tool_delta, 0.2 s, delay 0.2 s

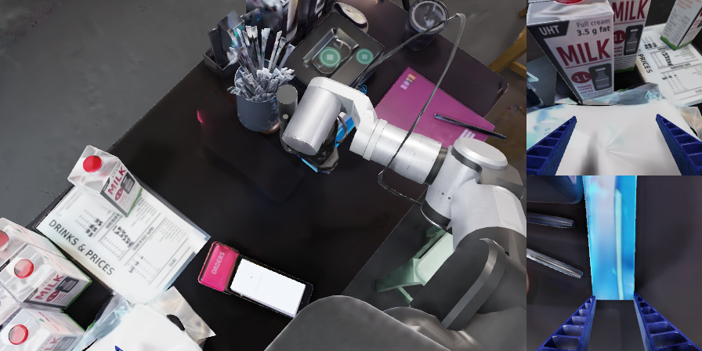R 106 1022 381, 10 99 13, 79 0 -62, 49. L -304 927 -49, -48 59 65, 79 -3 61, 103. Camera 1038, 0 95 32, 100 0 0

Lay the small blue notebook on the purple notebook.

R490501499499500500463
